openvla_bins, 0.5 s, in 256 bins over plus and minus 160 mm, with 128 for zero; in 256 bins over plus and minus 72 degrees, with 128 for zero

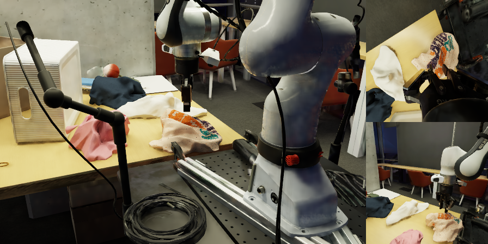R 13 -52 1183, 1 92 39, -6 39 -92, 37. Camera 515, 0 -93 -38

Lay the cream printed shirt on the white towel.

128 139 133 128 128 128 109
